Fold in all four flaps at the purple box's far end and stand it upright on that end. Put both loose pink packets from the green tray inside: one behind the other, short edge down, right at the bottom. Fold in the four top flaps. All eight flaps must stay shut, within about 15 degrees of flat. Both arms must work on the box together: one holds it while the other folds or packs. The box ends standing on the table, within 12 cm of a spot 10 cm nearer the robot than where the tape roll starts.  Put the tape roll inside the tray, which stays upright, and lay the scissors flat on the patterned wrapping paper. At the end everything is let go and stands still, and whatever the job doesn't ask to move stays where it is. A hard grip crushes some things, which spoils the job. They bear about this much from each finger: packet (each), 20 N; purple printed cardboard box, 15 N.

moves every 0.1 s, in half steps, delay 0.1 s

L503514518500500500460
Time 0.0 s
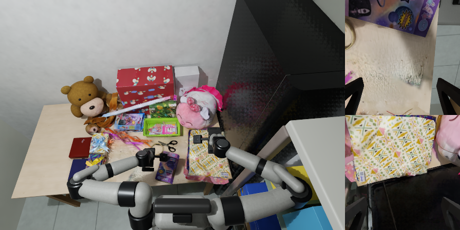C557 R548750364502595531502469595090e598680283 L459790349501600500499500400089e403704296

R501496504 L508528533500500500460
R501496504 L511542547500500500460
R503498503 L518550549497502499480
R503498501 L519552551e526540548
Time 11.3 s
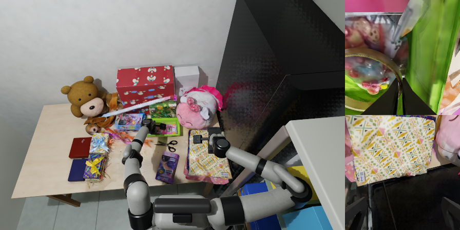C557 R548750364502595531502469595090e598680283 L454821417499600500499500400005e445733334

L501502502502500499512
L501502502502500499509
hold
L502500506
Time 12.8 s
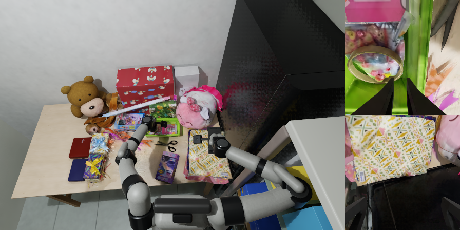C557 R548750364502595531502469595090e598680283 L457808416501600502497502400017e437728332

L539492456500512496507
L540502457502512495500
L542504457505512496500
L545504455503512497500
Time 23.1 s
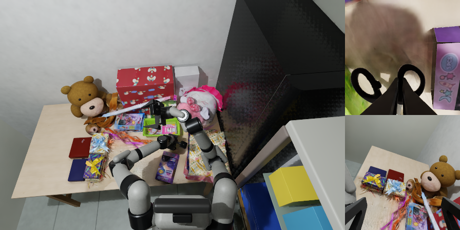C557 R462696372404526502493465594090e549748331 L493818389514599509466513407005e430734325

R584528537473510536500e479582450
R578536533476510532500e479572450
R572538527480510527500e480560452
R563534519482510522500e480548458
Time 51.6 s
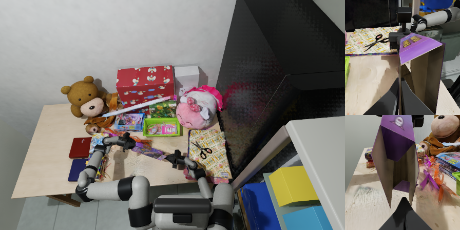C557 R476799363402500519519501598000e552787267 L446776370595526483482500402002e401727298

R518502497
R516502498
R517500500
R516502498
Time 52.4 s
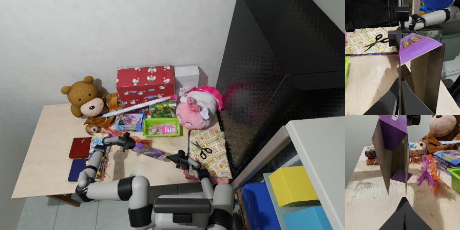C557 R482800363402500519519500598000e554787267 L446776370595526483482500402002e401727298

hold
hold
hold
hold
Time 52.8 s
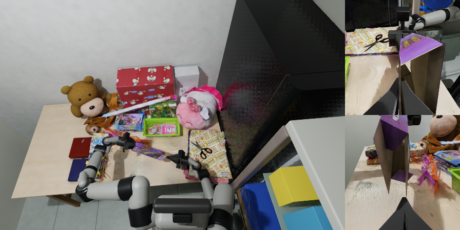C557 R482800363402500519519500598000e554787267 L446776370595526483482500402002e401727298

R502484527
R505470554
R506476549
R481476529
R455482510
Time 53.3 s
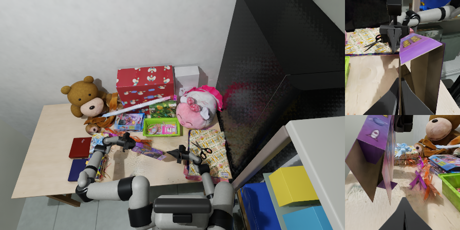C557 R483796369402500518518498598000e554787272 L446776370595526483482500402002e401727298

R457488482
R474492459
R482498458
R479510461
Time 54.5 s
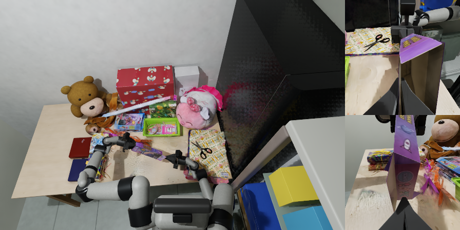C557 R477794361402499519519499598000e554787265 L446776370595526483482500402002e401727298

R494504438
R469492458
R451486488
R470482533
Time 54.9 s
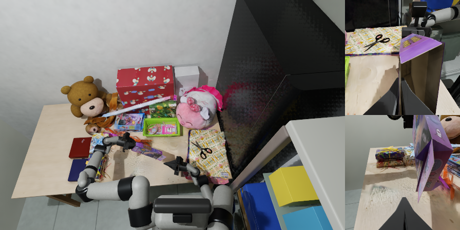C557 R477796351402500518518501598000e556786257 L446776370595526483482500402002e401727298

R498484563
R503496561
R495498543
R486494526
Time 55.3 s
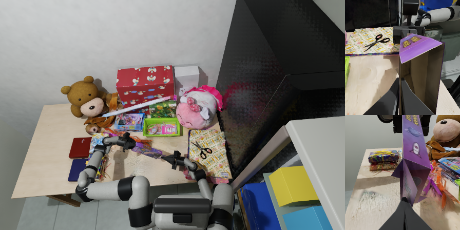C557 R475793360402500519519499598000e554787264 L446776370595526483482500402002e401727298

R485496518
R488498509
R491502503
R514512497
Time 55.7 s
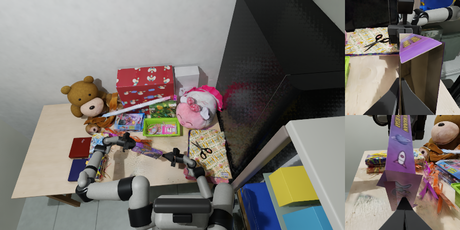C557 R474792363402499519519499598000e552787267 L446776370595526483482500402002e401727298

R530516495
R535514496
R519510493
R512502493
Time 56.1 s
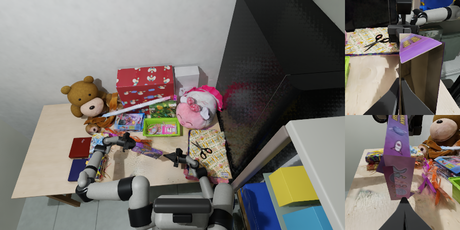C557 R478794363402500519519500598000e554787266 L446776370595526483482500402002e401727298

R516502496
R518506497
R514506497
R514504497
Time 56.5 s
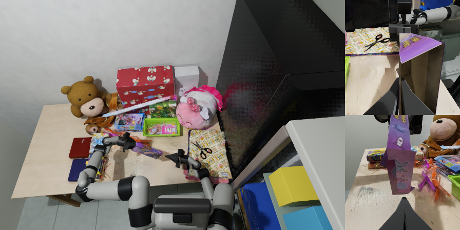C557 R481794362402500519519500598000e555787265 L446776370595526483482500402002e401727298

R514504497
R513504495
R509502497
hold
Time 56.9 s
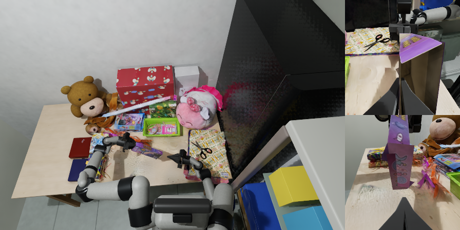C557 R484795361402500519519500598000e556786264 L446776370595526483482500402002e401727298

hold
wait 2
R501508497500500500540 L506502498501500508500
R505518496499500498540 L509504497504500518500
R509536495499500496540 L516504496507500530500
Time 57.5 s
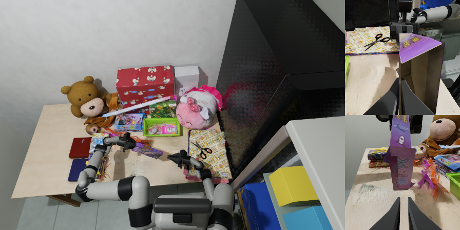C557 R485795361402499519519499598020e556786264 L448777370594529483482500402002e401726298

R512552491498500494525 L513502500508500538500
R511556489496500495512 L514502497509500541500
R511554489496500495500 L514502497511500541500
R511552489498500494500 L514504497509500541500
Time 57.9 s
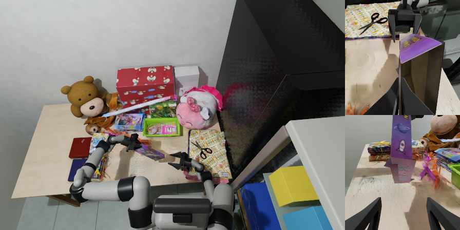C557 R487803360402501519519499598054e557786263 L452779369584552484481500402002e399717296

R511554489498500494500 L516506498509500541500
R508536493 L523510498511500541500
R503518497 L525514497511500541500
R500504500 L528520496508500540500
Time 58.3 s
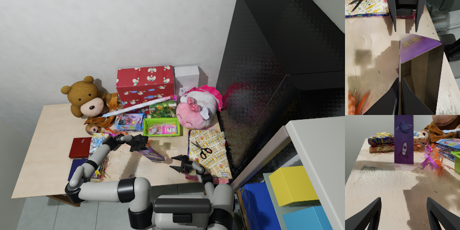C557 R488811358402504519519500598055e557786263 L456782368565575487482499402002e399709294

L531524497510500539500
R500504500 L533526498511502536500
R500504500 L537522497509504529500
L530518501507502523500
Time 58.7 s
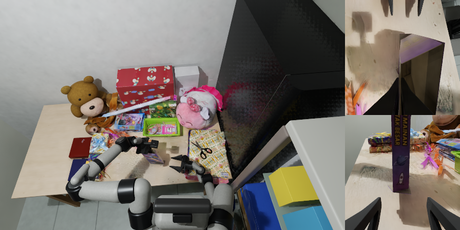C557 R488811358402504519519500598055e557786263 L461789366542590491482499402002e400708296

L517508504505500513500
L517504504506500511500
L512508504507500512500
L520508501504502511500
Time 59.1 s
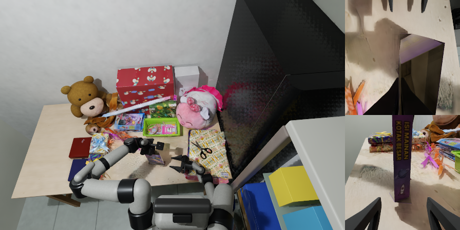C557 R488811358402504519519500598055e557786263 L464792365531595493483499402002e402710299

L516506503503502509500
L510502503503502509500
L509502501503502507500
L510504498503502507500
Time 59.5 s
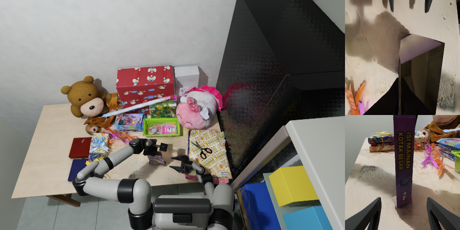C557 R488811358402504519519500598055e557786263 L466794366525597495482500402002e403712301

L510504498503502507500
L510502498
L507498502
hold
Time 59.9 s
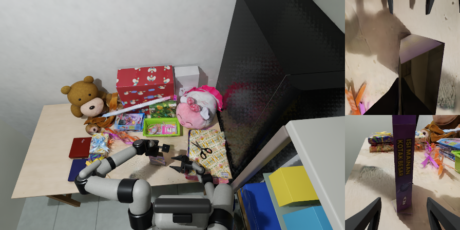C557 R488811358402504519519500598055e557786263 L468795365522597496482500402002e404714303

hold
hold
hold
hold
hold
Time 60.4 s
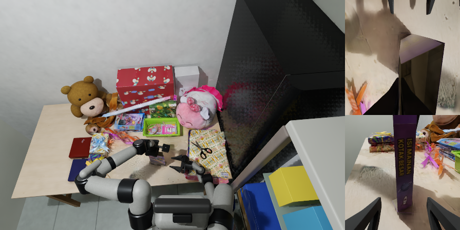C557 R488811358402504519519500598055e557786263 L468795366522598496482500402002e404714303

hold
R489500504 L499506498
R479500506 L497514499
R462500508 L497518499
R454494513 L498518501
R464494511 L497518499
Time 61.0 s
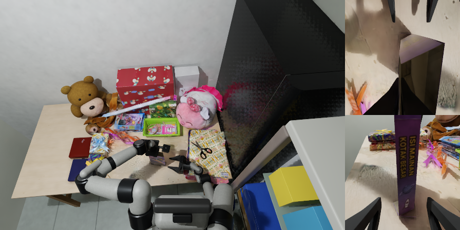C557 R484812358402505518518500598055e555787264 L468796365521598496481500402002e404714303

R472496510 L498512501
R474500510 L499506503
R473498508 L499506503
R479498508 L499506503
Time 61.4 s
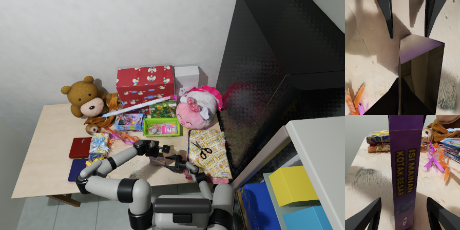C557 R478812359402505518518499598055e552787266 L468797365521598496481500402002e404715303

R483498506 L497506503
R485500506 L498504501
R485498506
R485496506
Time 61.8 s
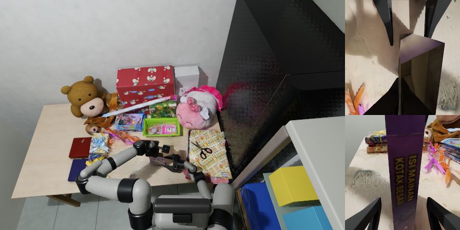C557 R476812360402505518518499598055e551787267 L468797365521598496481500402002e404715303

R487498505
R487500505
R491500503
R495498504
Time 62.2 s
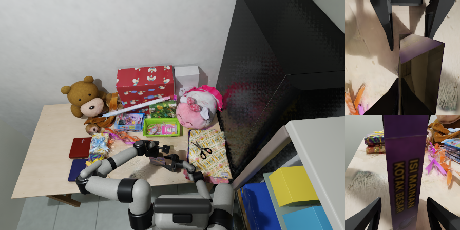C557 R474812361402505518518499598055e550787268 L468797365521598496481500402002e404715303

R497496503500502500481
R497498503500502500481
R498498501500500500490
hold
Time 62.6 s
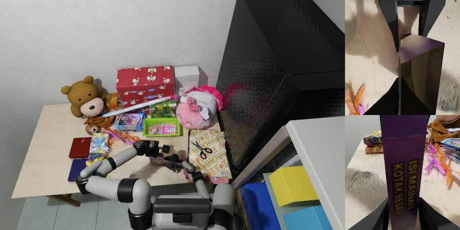C557 R473812361402505519519499598034e550787268 L468797365521598496481500402002e404715303

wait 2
R499500498500500500491
R500500500500500500491
R500500500500500500495
hold
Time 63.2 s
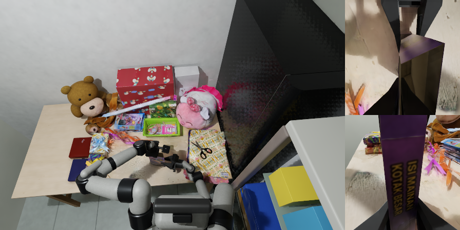C557 R473812361402505519519500598027e550787268 L468797365521598496481500402002e404715303

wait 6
L500500500500498500508
L500500500500498500508
L500500500500498500505
hold
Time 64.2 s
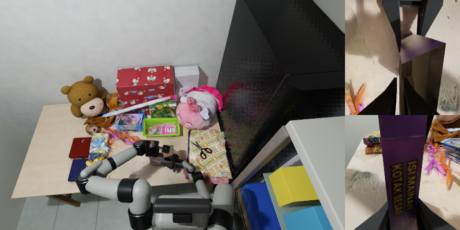C557 R473812361402505519519500598027e550787268 L468797365521598497481501402008e404715303

hold
hold
L499488498
L499474498
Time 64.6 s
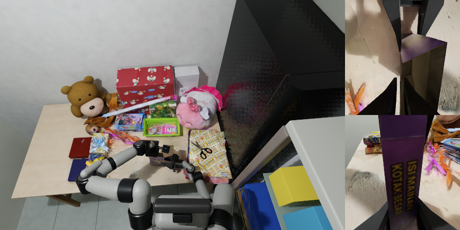C557 R473812361402505519519500598027e550787268 L468797365521598497482501402008e404714303

L493446498
L481426505
L453416522501494502500
L435420531500490500500
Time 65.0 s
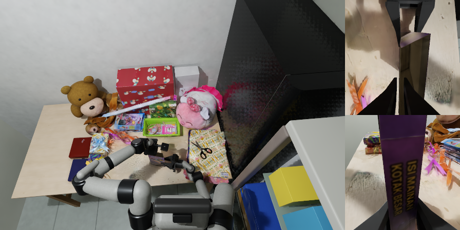C557 R473812361402505519519500598027e550787268 L466788366522598497483501401008e403709301

L454452519500494500500
L479484506
L500500494
L504500494
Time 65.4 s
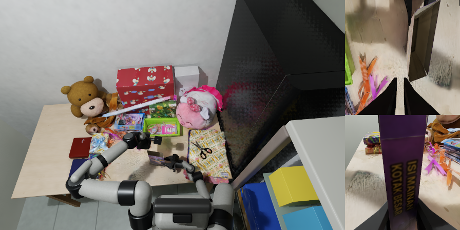C557 R473812361402505519519500598027e550787268 L457779370521598500488503401008e402703297

L504500494
L505500496
hold
hold
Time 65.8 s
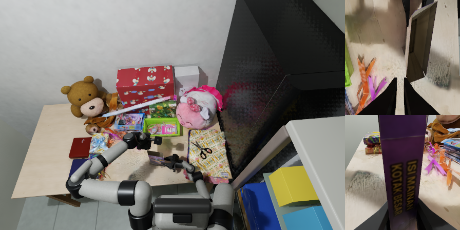C557 R473812361402505519519500598027e550787268 L458779370521598499487502401008e402703297

hold
hold
L504500522500500500491
L509500541500500500491
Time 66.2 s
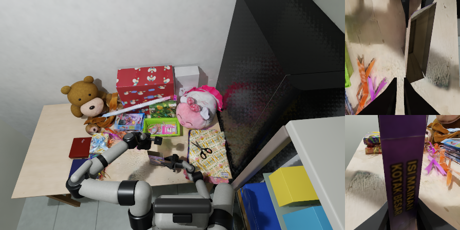C557 R473812361402505519519500598027e550787268 L458780370522598498487501401004e402704298

L516502565
L517502575
L521506573502498499500
L527518567500496496500
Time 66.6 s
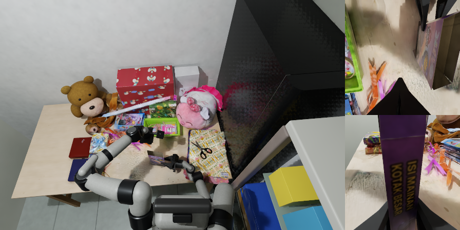C557 R473812361402505519519500598027e550787268 L461781381522597497488500401000e406710307

L529530562498496494500
L530540553498496494500
L533544549498494494500
L533546549497492493500
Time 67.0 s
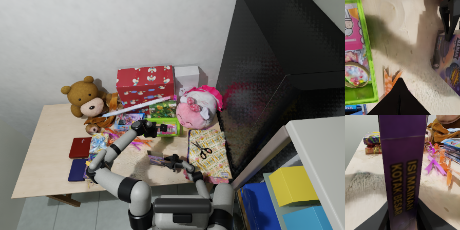C557 R473812361402505519519500598027e550787268 L467786393526596496491499400000e413719316

L533546548497492493500
L533550543497494493500
L536550544497494493500
L531544542497492493500
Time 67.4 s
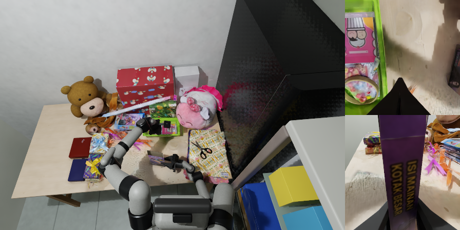C557 R473812361402505519519500598027e550787268 L473795402532595496496497400000e422727323

L522530526499496496500
L517524522499498496500
L514522525499496496500
L510524522
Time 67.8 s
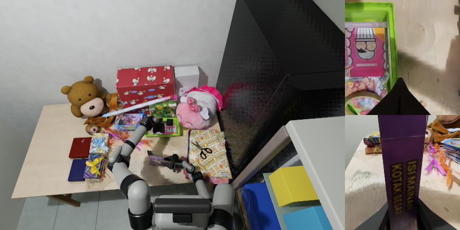C557 R473812361402505519519500598027e550787268 L478801407536593495498496400000e429732327

L512522515497498499500
L509516514
L503514514500496500500
L502512510
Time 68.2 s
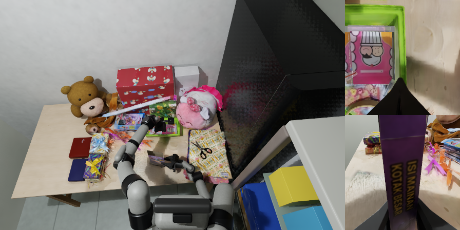C557 R473812361402505519519500598027e550787268 L480805411537593495500494400000e435734330

L501510508
L500510511502498499500
L500510511
L499512509
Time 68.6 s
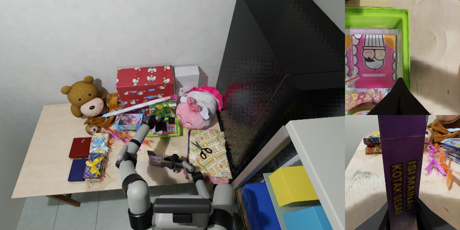C557 R473812361402505519519500598027e550787268 L481806413539592495501494400000e437735331

L498510507500498500500
L498506505
L495504504
L494504502
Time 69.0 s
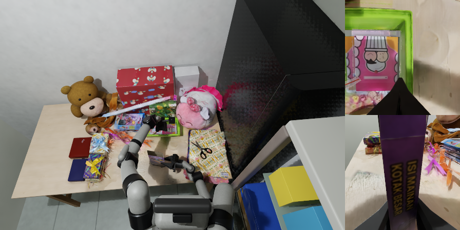C557 R473812361402505519519500598027e550787268 L482807413539592495502493400000e439735331

L493504503
L493504503
L494504502
L496502501
hold
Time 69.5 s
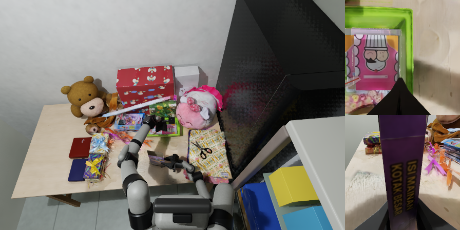C557 R473812361402505519519500598027e550787268 L481807413539592495502494400000e439735331

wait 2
L503512501
L508522499
L518538497
L526548497500504500500
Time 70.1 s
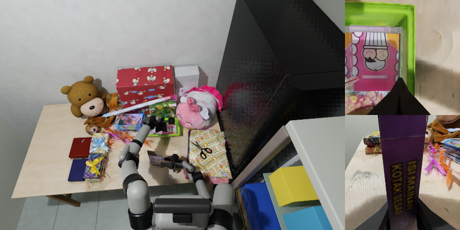C557 R473812361402505519519500598027e550787268 L481810414538592495502494400000e441736332

L523544498
L521536499
L513524501
L506522500
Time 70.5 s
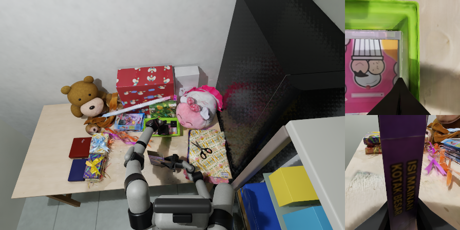C557 R473812361402505519519500598027e550787268 L484818413538592494501493400000e446739333

L507512508504502499500
L510504515508500499500
L515496522510500498500
L515496522510500498500
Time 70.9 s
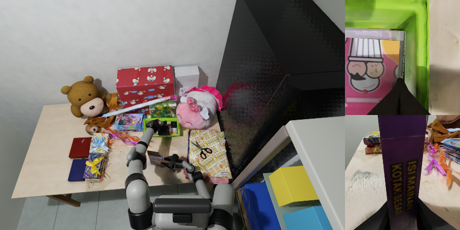C557 R473812361402505519519500598027e550787268 L485821415538592497501496400000e449740333

L514496510502502499500
L509498495496502500500
L504504492
L496508495
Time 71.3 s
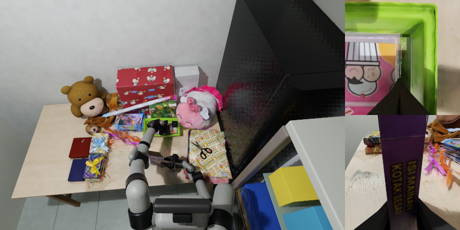C557 R473812361402505519519500598027e550787268 L486822416538592498501498400000e451740334

L498506501504500500500
L499500509509500501500
L505498513510500498500
L499498515508500499500
